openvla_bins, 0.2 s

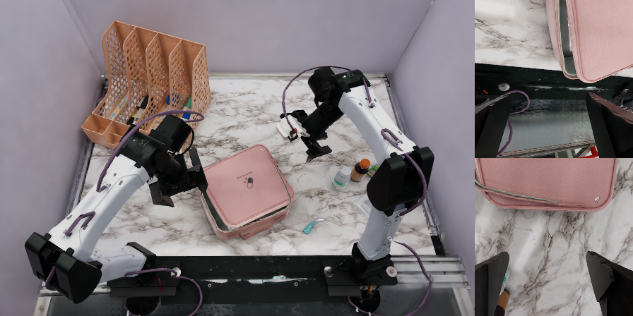R 176 -33 916, -53 58 62, -51 -80 31, 88. L -129 95 828, 18 34 92, 93 -37 -4, 88. Camera 968, 1 -50 -87

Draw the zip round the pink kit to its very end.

done
